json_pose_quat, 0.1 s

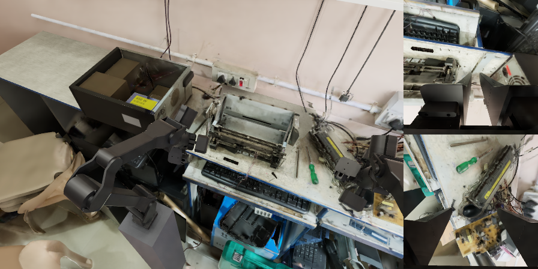R 355 -288 147, 46 -7 -88, 87 -19 46, 86. L 287 291 122, 56 10 -82, -16 99 1, 15. Camera -191 -3 844, 57 27 -78, 43 -90 -1
{"right": {"position": [0.355, -0.288, 0.147], "rotation": [0.176, 0.753, 0.612, 0.162], "gripper": 0.086}, "left": {"position": [0.287, 0.291, 0.122], "rotation": [0.295, -0.077, 0.952, 0.027], "gripper": 0.015}}

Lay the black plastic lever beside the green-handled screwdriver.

{"right": {"position": [0.350, -0.284, 0.122], "rotation": [0.180, 0.675, 0.709, 0.100]}, "left": {"gripper": 0.016}}
